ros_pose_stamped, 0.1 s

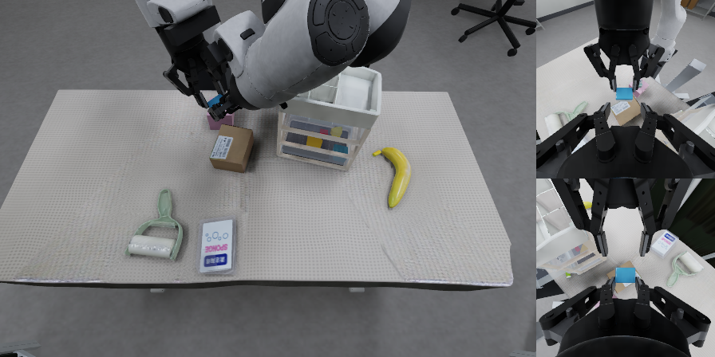R 415 -150 228, 29 29 -91, 70 -71 0, 39. L 459 -102 249, -44 -43 -79, -71 71 0, 58. Camera 841 -27 659, -45 0 -89, 0 100 0
right_pose: {position: {x: 0.4150, y: -0.1502, z: 0.2277}, orientation: {x: -0.905, y: -0.371, z: -0.192, w: 0.080}}
right_gripper: {position: 0.0386}
left_pose: {position: {x: 0.4589, y: -0.1021, z: 0.2493}, orientation: {x: 0.362, y: -0.873, z: 0.124, w: 0.302}}
left_gripper: {position: 0.0579}

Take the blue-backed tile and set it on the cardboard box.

right_gripper: {position: 0.0003}
left_pose: {position: {x: 0.4504, y: -0.1181, z: 0.2314}, orientation: {x: 0.355, y: -0.876, z: 0.122, w: 0.304}}
left_gripper: {position: 0.0580}
